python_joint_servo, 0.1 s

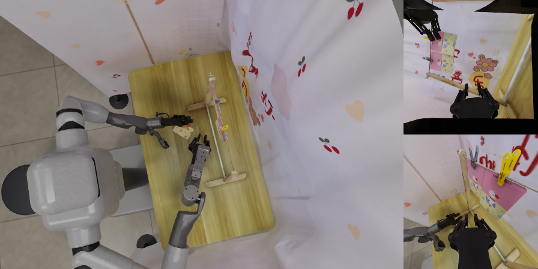R joints 71 39 -81 -106 80 27 -1, 446 104 350, 35 84 -42, 91 -42 -8, 18. L joints 23 27 23 -92 54 4 47, 407 218 181, 96 -12 26, 21 -30 -93, 27. Camera 419 -20 1446, 3 12 -99, 98 -19 0
right.servo_j([1.243, 0.676, -1.405, -1.853, 1.400, 0.474, -0.021])
right.gripper.move(0.018)
left.servo_j([0.395, 0.476, 0.396, -1.611, 0.945, 0.067, 0.812])
left.gripper.move(0.027)

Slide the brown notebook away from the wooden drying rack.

right.servo_j([1.226, 0.654, -1.426, -1.837, 1.368, 0.463, -0.030])
left.servo_j([0.416, 0.460, 0.389, -1.623, 0.898, 0.055, 0.801])
left.gripper.move(0.023)
